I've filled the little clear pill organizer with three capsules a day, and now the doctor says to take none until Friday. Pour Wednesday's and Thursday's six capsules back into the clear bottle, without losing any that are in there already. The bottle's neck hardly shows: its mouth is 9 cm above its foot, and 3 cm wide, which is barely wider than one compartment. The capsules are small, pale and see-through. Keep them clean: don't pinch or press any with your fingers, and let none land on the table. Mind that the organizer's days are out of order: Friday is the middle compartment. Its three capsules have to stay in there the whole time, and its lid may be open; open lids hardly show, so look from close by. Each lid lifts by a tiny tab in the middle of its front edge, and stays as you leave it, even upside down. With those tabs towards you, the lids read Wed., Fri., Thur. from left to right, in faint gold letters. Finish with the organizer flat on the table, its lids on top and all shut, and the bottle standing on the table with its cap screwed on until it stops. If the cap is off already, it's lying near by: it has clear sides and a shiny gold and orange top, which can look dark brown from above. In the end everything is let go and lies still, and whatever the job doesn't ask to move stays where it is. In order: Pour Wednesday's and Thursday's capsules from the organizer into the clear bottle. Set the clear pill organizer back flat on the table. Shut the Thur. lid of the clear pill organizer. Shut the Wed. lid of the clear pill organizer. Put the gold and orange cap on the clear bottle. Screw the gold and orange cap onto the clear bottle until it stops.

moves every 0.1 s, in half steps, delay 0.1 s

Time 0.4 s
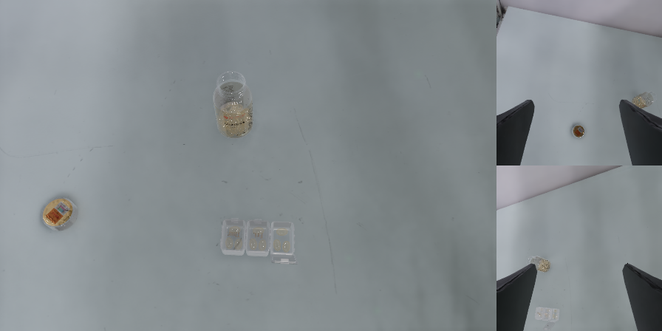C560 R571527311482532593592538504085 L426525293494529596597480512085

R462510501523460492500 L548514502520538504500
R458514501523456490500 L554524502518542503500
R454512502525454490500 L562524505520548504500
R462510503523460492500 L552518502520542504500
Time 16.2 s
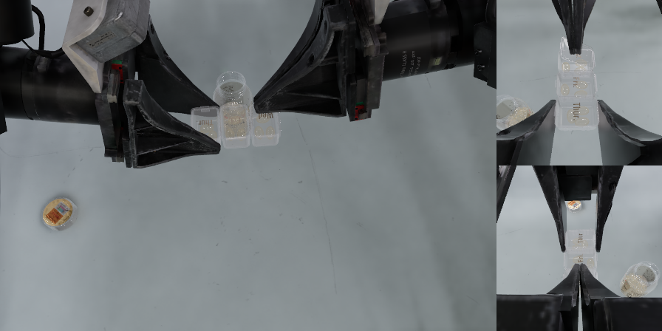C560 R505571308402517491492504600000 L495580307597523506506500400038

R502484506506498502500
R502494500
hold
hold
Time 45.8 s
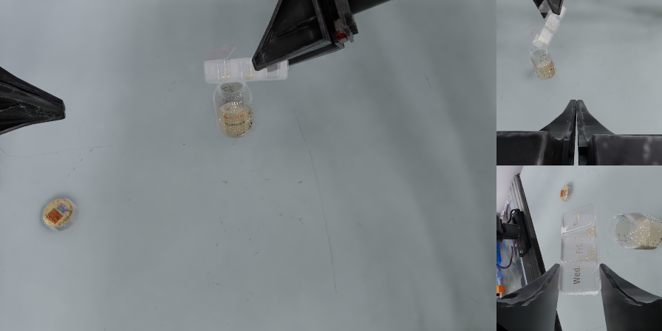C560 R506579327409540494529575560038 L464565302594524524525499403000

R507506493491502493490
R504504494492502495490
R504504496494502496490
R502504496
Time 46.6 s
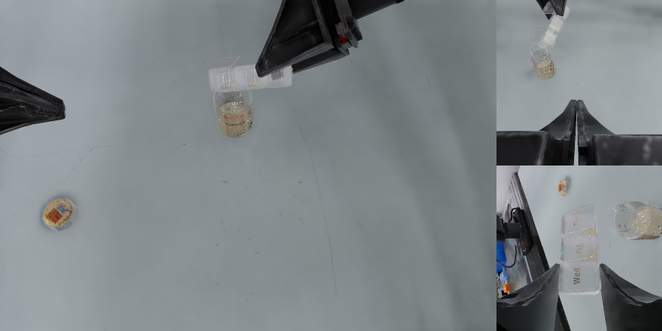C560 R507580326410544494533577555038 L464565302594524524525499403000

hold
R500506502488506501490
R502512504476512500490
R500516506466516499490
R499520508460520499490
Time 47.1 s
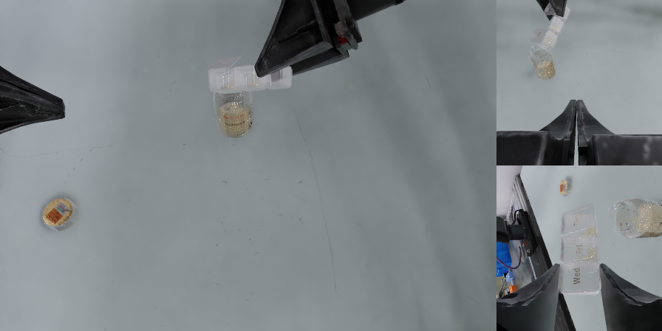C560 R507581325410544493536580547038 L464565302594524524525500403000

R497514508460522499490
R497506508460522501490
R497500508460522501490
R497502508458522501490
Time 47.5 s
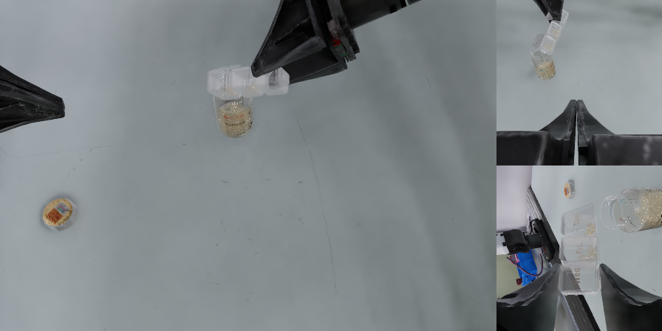C560 R506583326410544494541587529038 L464565302594523524525500403000

R497504508454522498490
R497502508454522500490
R497498510456522500490
R497492512456522500490
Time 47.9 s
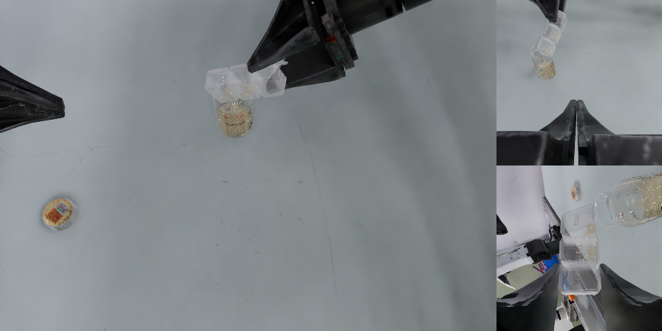C560 R506584326411545493544589505038 L464565302594523524525500403000

R497490514458522501490
R497490514458522501490
R499488514458522501490
R499488514456524500490
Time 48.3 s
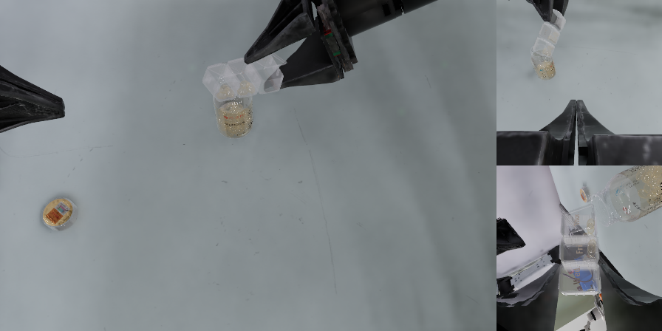C560 R505584327411545494545587482038 L464565302594523524525500403000

R499486516456524500490
R499486514456524500490
R497488516456522500490
R499488516456522500490
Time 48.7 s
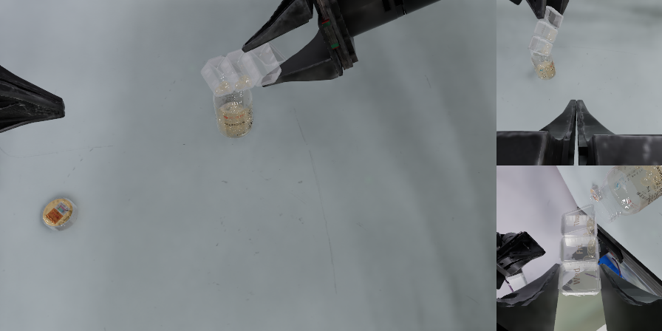C560 R505582328411545494543580459038 L464565302594523524525500403000

R499488516456522500490
R501488514456522500490
R501488514454522500490
R501488514454522500490
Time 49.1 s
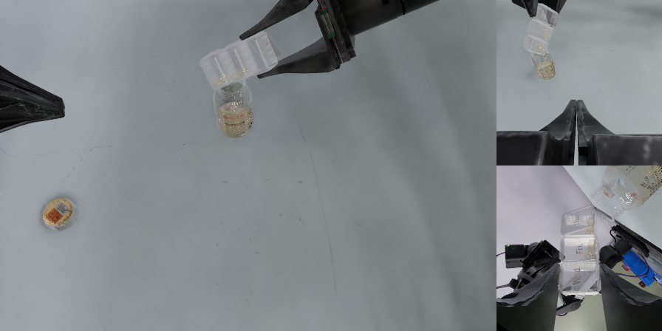C560 R504581330411545495539570440038 L464565302594524524525500403000

R501492510466516501490
R502494504476510502490
R504496502486506503490
R504496500492504503490
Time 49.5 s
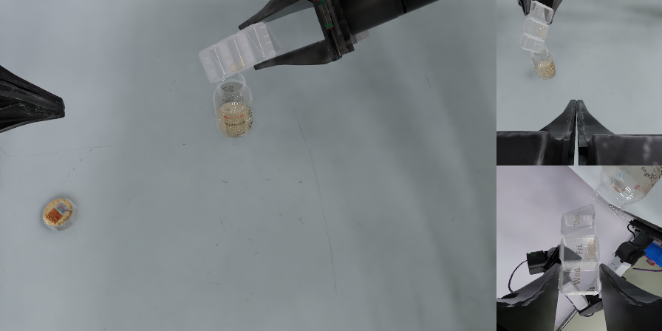C560 R504581332411546495535560428038 L464565302594524525525500403000

R504496500494502503490
R504498498
R504498498
R502498496
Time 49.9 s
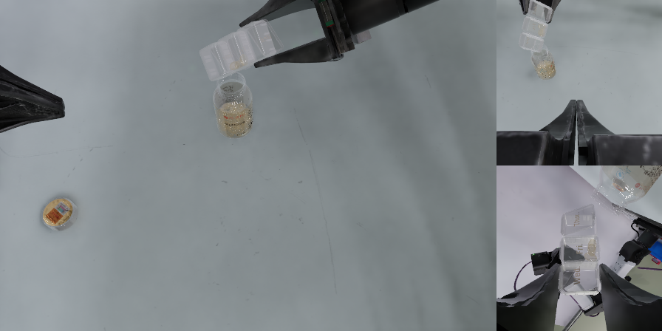C560 R504580332411546496533558425038 L464565302594524525525500403000

R500498496
R498500496
R498502496
R500504496
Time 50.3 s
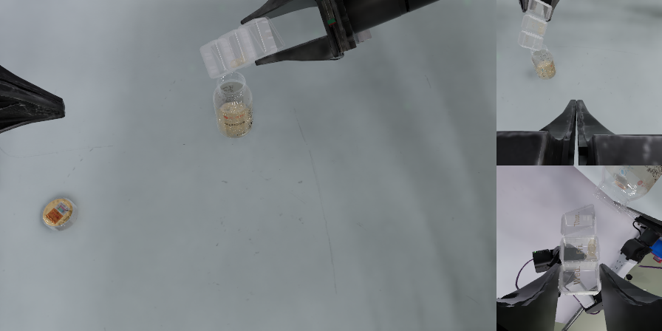C560 R504580332410544495533558425038 L464565302594524524525500403000

R500504496
hold
hold
hold
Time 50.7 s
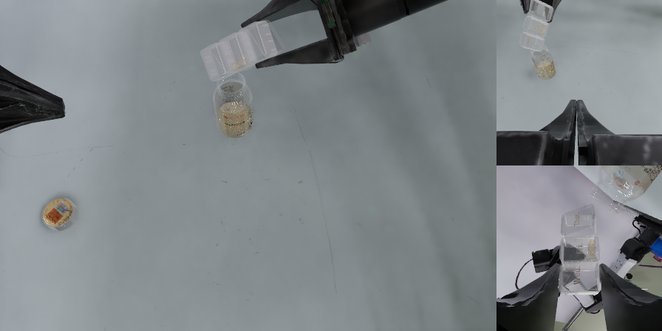C560 R504580332410544495533558425038 L464565302594524524525500403000

hold
R500490498508496501490
R498484496514494501490
R500478494520490502490
R501472492524488502490
R501468490536484503490
R501464492546480506490
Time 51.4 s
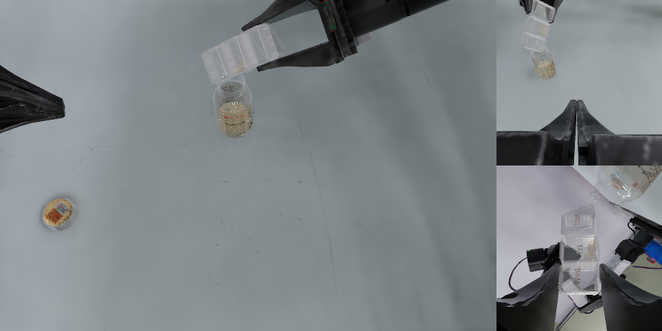C560 R505581331411544494535561429038 L464565302594524524525500403000

R501462492558476507490
R501458490563474509490
R501458488565472509490
R501454488567472510490
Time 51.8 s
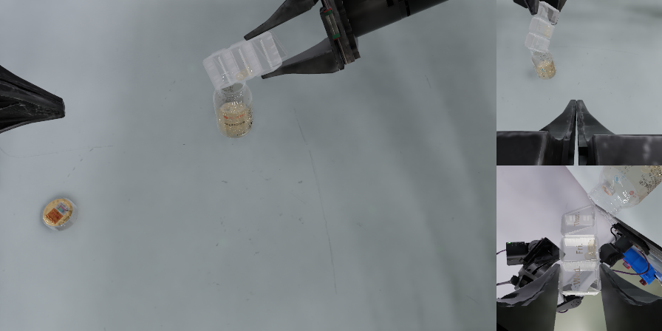C560 R505582330410544494540573444038 L464565302594524524525500403000

R501454484569472512490
R501456482569472512490
R500460478569472512490
R498470474569474510490
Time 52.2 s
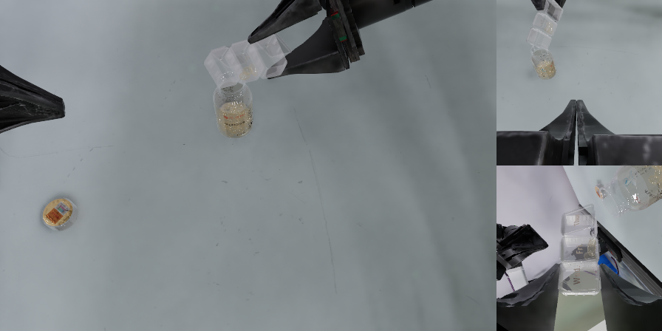C560 R506579329409542495541586470038 L464565302594524524525500403000

R497478468569474510490
R493480465569474510490
R491480465571474510490
R489478467573476512490
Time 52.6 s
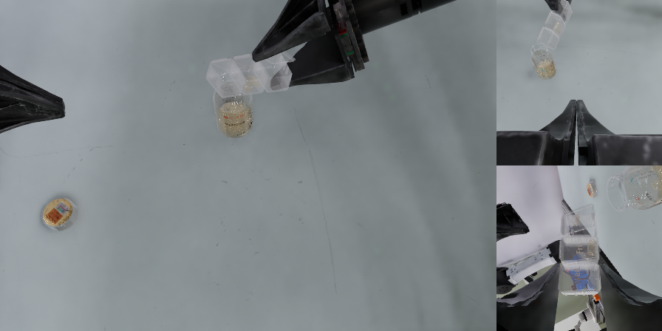C560 R507579324409540495540591496038 L464565302594524524525500403000

R489480467573476512490
R488480469573476512490
R488480471575476512490
R488482471575478510490
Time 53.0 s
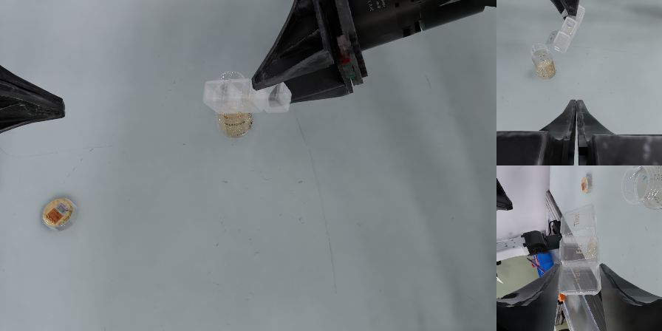C560 R506580318407538496536590524038 L464565302594524524525500403000

R488484471573478510490
R488482473573478510490
R490484477573480510490 L511524487500504498500
R490486477573480510490 L520548472500508498500
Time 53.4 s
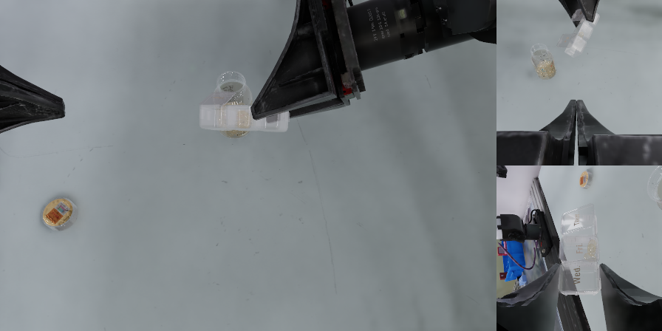C560 R506580311406535496528582550038 L464565302594524525525500403000

R491486487559486509490 L521552470500508498500
R489486489559486509490 L525564460498510496500
R491486489559486509490 L527562460504510496500
R491488489552488506490 L523552464504508496500
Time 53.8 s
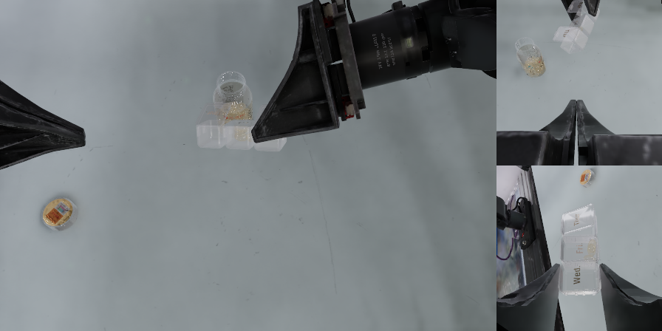C560 R505581307405532496521569569038 L467573299595524521522499402000

R489486485556486507490 L527554460504510496500
R489484485560486507490 L527550462506510495500
R491488489552490506490 L523544466504508494500
R493500487554488506490 L525552460502510494500
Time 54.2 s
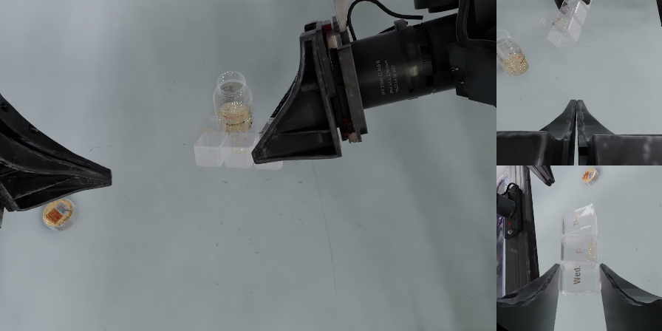C560 R505581302405530495513556582038 L471582293596523517517499401000

R493514491558488507490 L525556462502510494500
R495518494550490506490 L523552464500510494500
R493534493552490506490 L525556460498510494500
R492544497556490507490 L525550464502510494500
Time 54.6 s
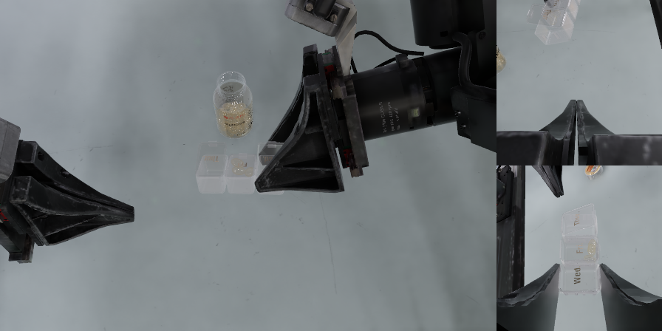C560 R505585298405529493506542591038 L475590288597522513513499401000

R492550497554490506490 L523546464502510494500
R490560497554490506490 L529542466502510494500
R490566501554490506490 L532532473502508494500
R492570501552490506490 L534528475502506496500
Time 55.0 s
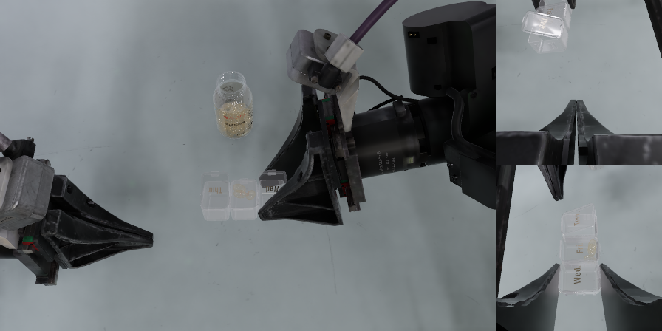C560 R505594294404528492499526597038 L478598284597521508508499400000

R492562505546494506490 L540518483
R489546515540496505490 L541510493
R488534519536498505490 L540504499
R488518521528500504490 L524504500502494498500
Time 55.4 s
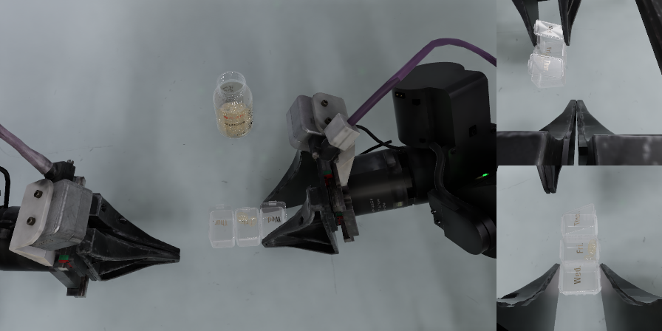C560 R506605291404527490494513599038 L485600281598520504504500400000

R491514517522502502490 L518504501500494498500
R491512517518502501490 L514504499498494500500
R493514513514504499490 L516504495
R493518511512504499490 L518504495
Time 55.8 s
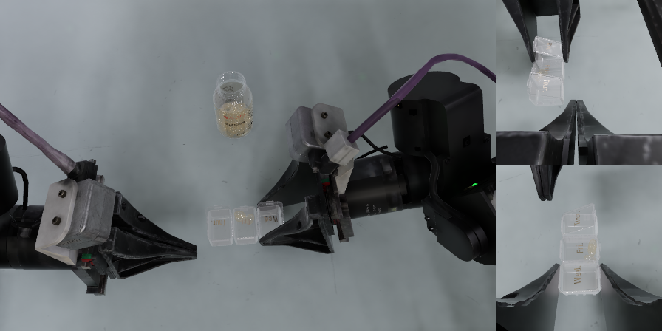C560 R505607292404526491492507599038 L489600282598519504504501400000

R495518512510504497490 L516504499
R493518513510504499490 L516504501
R495518514508504497490 L516502503
R495514514510504499490 L510498505
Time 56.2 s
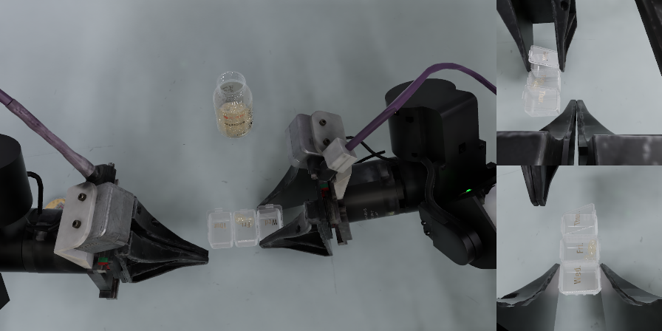C560 R505609292404526491492506600038 L492601281598520504504499400000

R495510512510504499490 L505498506502494498500
R495506512510504499490 L502496506502494498500
R495506512508504497490 L502496506
R495506512508504497490
